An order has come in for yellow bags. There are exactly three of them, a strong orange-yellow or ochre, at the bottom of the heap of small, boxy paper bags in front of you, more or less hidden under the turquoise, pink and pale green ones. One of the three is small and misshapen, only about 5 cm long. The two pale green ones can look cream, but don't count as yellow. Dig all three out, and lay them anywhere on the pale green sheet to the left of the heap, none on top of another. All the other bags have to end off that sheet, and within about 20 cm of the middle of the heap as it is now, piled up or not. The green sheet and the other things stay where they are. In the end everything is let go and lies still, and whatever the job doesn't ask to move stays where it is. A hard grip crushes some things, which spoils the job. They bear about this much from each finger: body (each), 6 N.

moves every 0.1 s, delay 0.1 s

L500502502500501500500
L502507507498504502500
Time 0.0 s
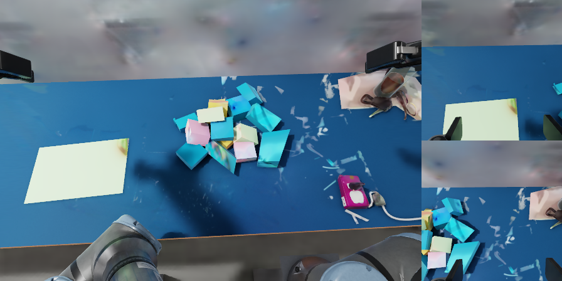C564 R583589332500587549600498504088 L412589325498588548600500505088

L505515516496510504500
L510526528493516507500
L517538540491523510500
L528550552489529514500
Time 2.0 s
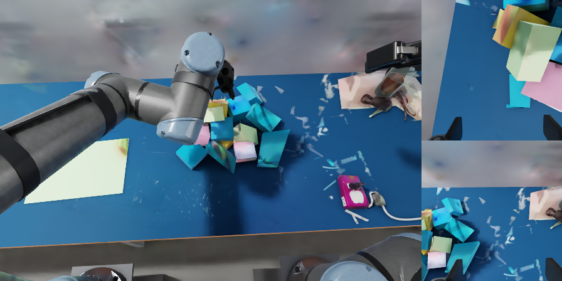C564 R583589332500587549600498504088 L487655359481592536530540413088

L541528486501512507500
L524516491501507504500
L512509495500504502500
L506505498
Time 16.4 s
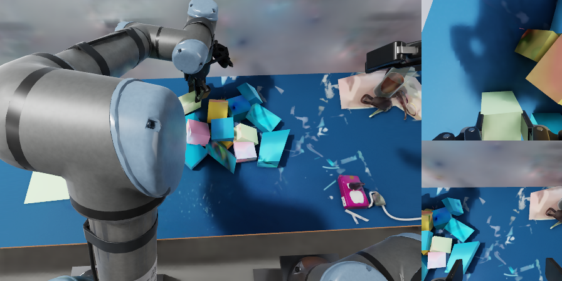C564 R583589332500587549600498504088 L488681383488599490551497414047

hold
hold
hold
hold
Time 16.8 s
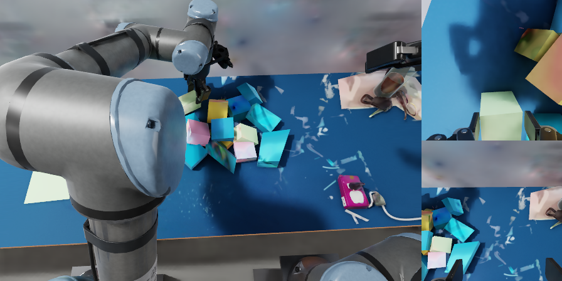C564 R583589332500587549600498504088 L488682383488599490551497414053

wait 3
L501494501
L501489501
L503478502
L504468503
L510456501
L515447498
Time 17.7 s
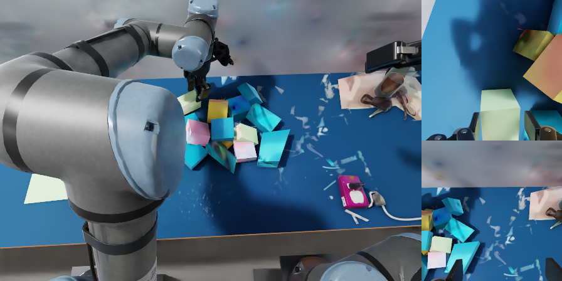C564 R583589332500587549600498504088 L488678383488599490551497414053

L524445489501500500535
L532446481501500500535
L527459482500500500535
L520472486500500500535
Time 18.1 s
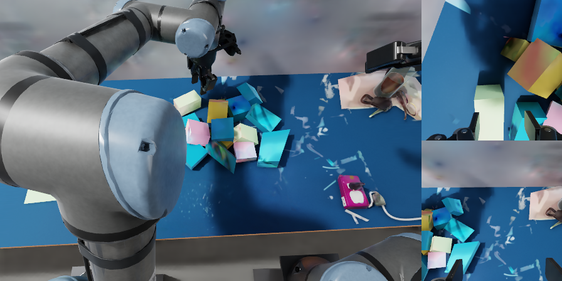C564 R583589332500587549600498504088 L493666381488599490551497414059

L512484491500500500522
L506491496500500500507
L503495498
L502496499
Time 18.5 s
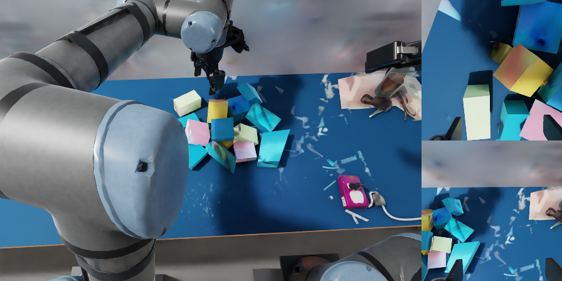C564 R583589332500587549600498504088 L497661379488599490551497414087

L501497500
hold
hold
hold
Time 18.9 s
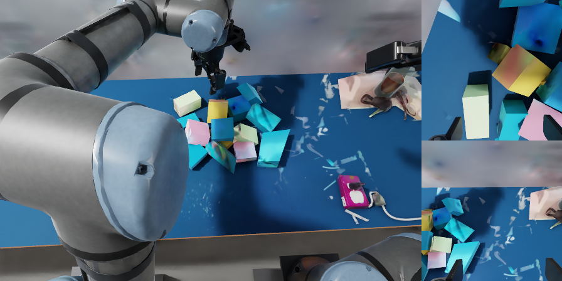C564 R583589332500587549600498504088 L497660378488599490551497414087

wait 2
L500502500501499500500
L502503500501495500500
L504506499503489499500
L507508497504482499500
L510511496505475498500
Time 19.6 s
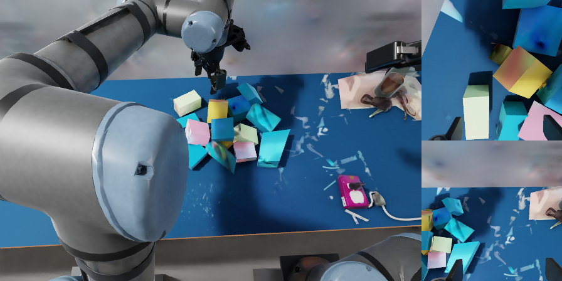C564 R583589332500587549600498504088 L498661379489599491554498416087

L513513495506468498500
L515514494506463497500
L516515493507460497500
L517516492506458496500
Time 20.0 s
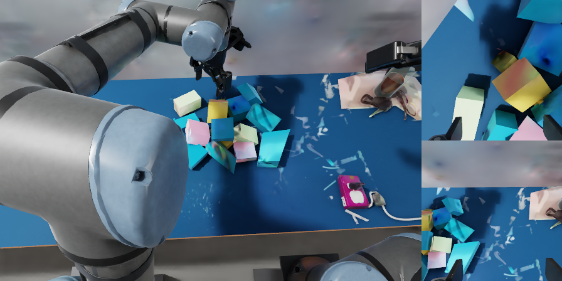C564 R583589332500587549600498504088 L500664378492599493573501432087

L517516492506457496500
L516515491505458495500
L515514492504461495500
L513512492504465495500
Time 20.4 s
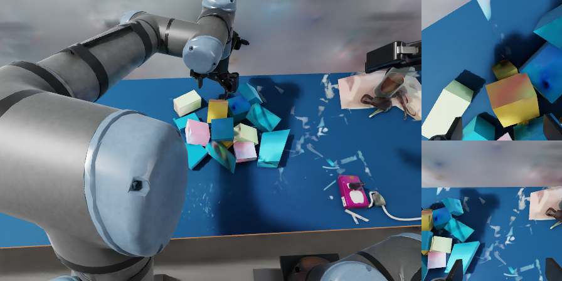C564 R583589332500587549600498504088 L504667376498600497592501461087

L511510493503471496500
L508507495502479497500
L505505496501486498500
L503503497500492499500
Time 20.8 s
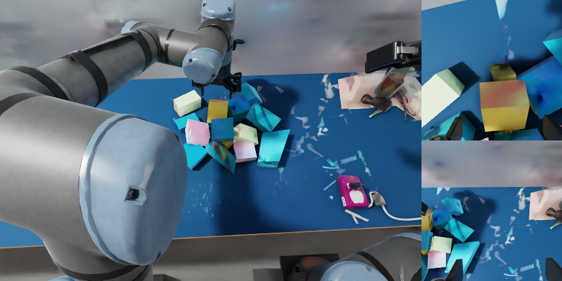C564 R583589332500587549600498504088 L507670375502600499599498486087

L502502498500496500500
hold
hold
hold
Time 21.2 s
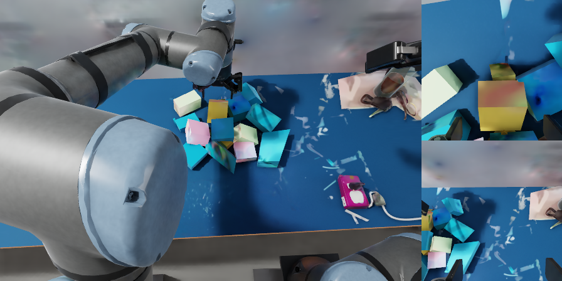C564 R583589332500587549600498504088 L508670374502600500600498491087

hold
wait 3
L500506500
L501512500
L502518500500500501500
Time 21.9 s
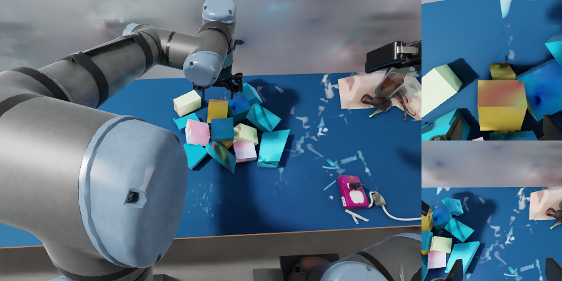C564 R583589332500587549600498504088 L508671374502600500600498491087

L503521500500500502500
L502518500
L502519500
L501519500
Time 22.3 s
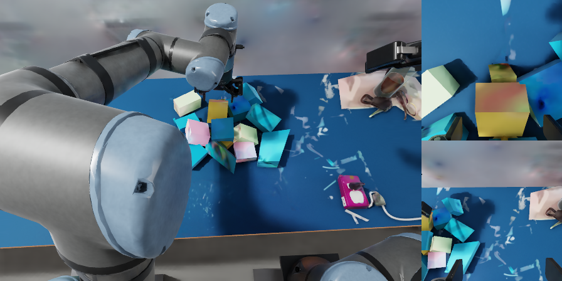C564 R583589332500587549600498504088 L508675374501600500600499491087

L501521500
L500522500
L500520500
L500517500
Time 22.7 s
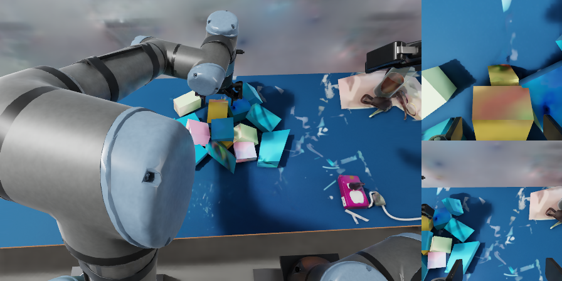C564 R583589332500587549600498504088 L509680374500600500600500491087

L500512501500500500460
L500508501500500500460
L500504501500500500460
L500502500
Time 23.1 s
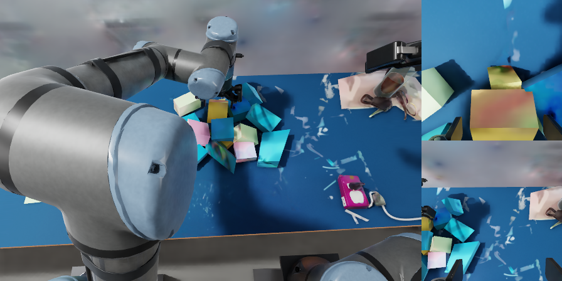C564 R583589332500587549600498504088 L508683374500600500600500491081

L500501500500500500471
L500501500500500500485
L500501500500500500486
L500501500500500500486
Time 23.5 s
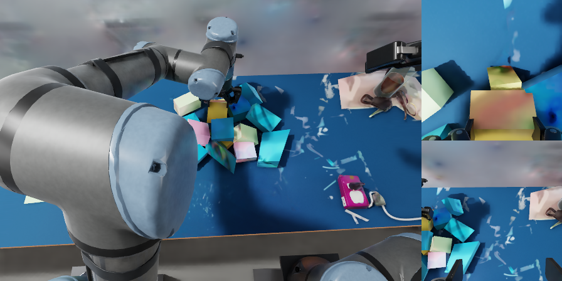C564 R583589332500587549600498504088 L508683374500600500600500491060

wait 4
L500495500
L500490499
L500479499
L500469500
L500454501
L500445501
L500437501
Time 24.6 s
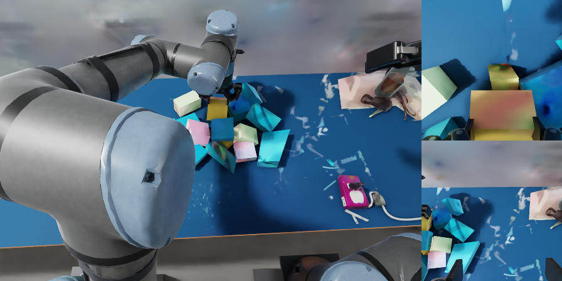C564 R583589332500587549600498504088 L508677374500600499600500491060

L500433501
L500431500
L500430500
L500446500
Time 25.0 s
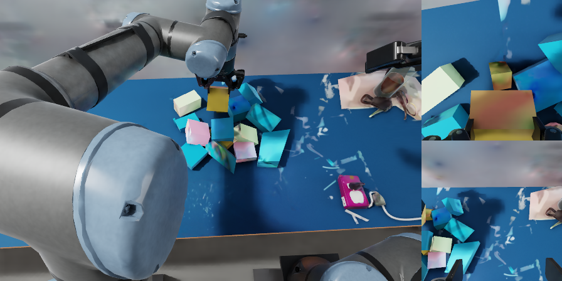C564 R583589332500587549600498504088 L508663374500600499600500491060

L500462500
L500477500
L500487500
L500493500
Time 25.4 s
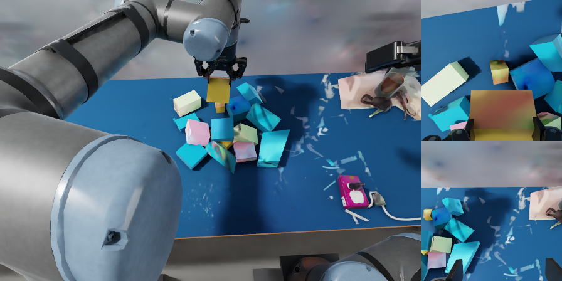C564 R583589332500587549600498504088 L508652374500600499600500491060

L500498500
hold
L500503500
L500504500
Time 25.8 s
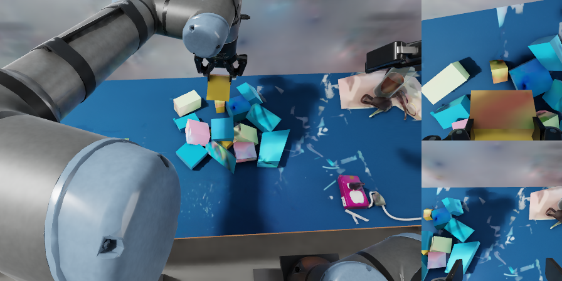C564 R583589332500587549600498504088 L508650374500600500600500491060

L500504500
L500504500
L500503500
L500502500
hold
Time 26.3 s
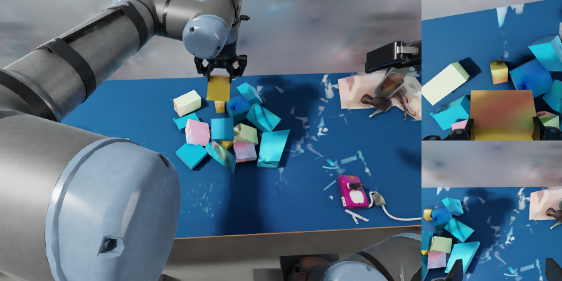C564 R583589332500587549600498504088 L508651374500600500600500491060

hold
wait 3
L487504500499500501490
L452517498495499504490
L402535491489499507490
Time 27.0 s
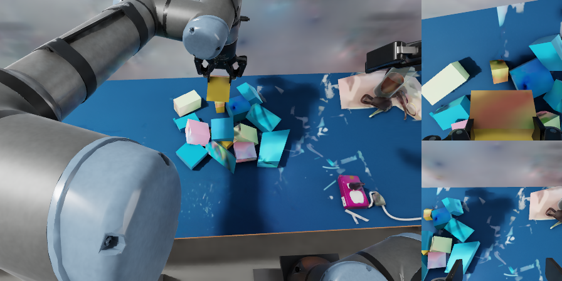C564 R583589332500587549600498504088 L508651374500600499600500491060

L350553475481499510490
L368545476483499508490
L401534478487499505490
L383539460483499504490
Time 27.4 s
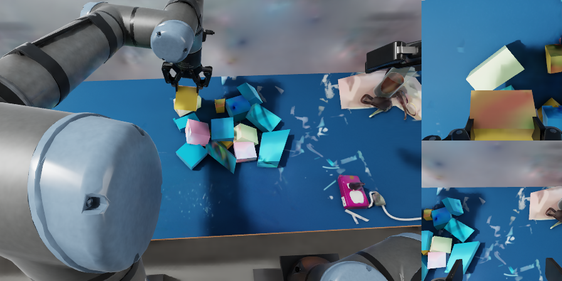C564 R583589332500587549600498504088 L480661371493599488599506492060

L360546435477499503490
L379539441480499502490
L410529452484500501490
L406530435481500499490
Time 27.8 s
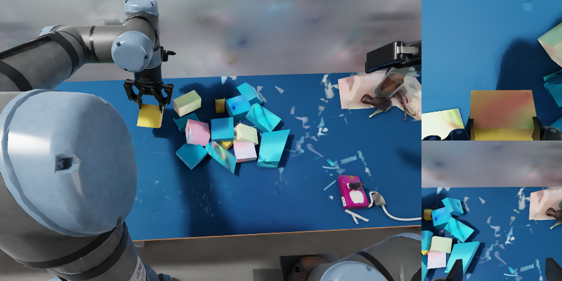C564 R583589332500587549600498504088 L451671359491596472599507492060

L402531419478499496490
L418526429482499496490
L423524423482499495490
L443517436486499495490
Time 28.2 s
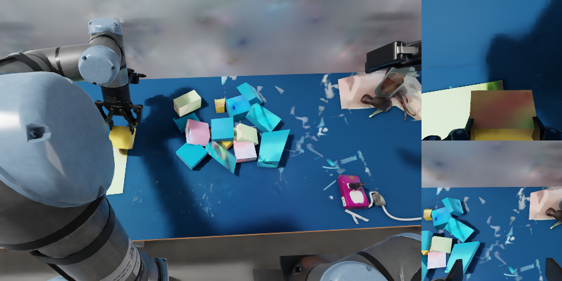C564 R583589332500587549600498504088 L430678343492590457600504491060

L461512454490500496490
L477507470493500497490
L488503484496500498490
L494501492
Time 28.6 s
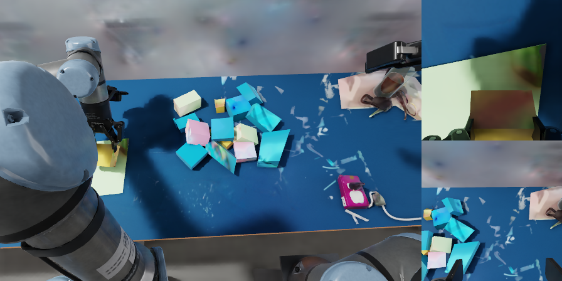C564 R583589332500587549600498504088 L419682331496586449600500491060

L497500496
L498500498
hold
hold
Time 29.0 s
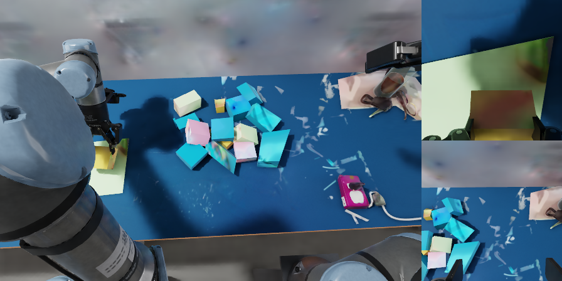C564 R583589332500587549600498504088 L418682329497585448600499492060

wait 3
L501506500
L501512500
L501515500
L501516500
L501515500
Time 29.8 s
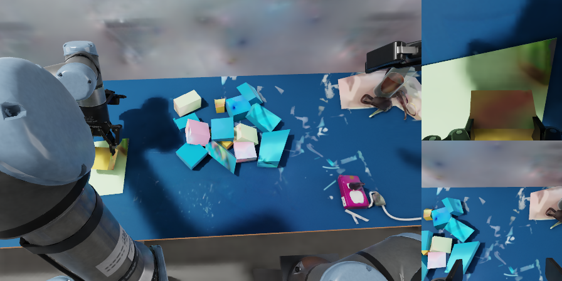C564 R583589332500587549600498504088 L418684329497585448600499491060

L500511500500500500518
L500507500500500500518
L500504500500500500518
L500503500500500500518
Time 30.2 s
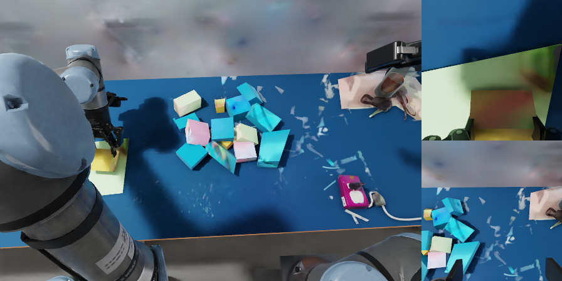C564 R583589332500587549600498504088 L418686329497585448600499491063

L500502500500500500512
hold
hold
hold
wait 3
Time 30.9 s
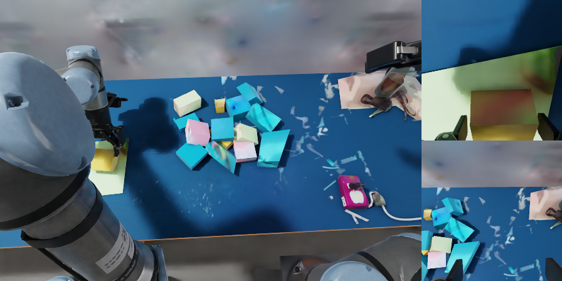C564 R583589332500587549600498504088 L418687329497585448600499491078

hold
L501495503
L501491505
L501482511
L502473516
L508461523
L514452529
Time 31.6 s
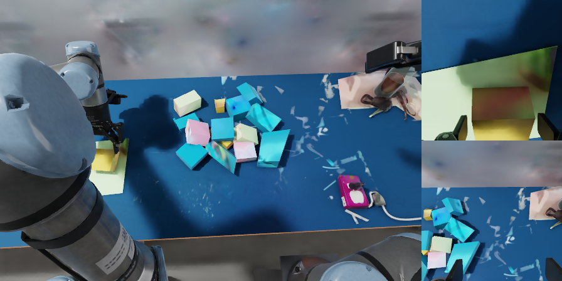C564 R583589332500587549600498504088 L418684331496585448600499491078

L527448530500500500510
L538447530500500500510
L547448528500500500510
L552449527501500500510
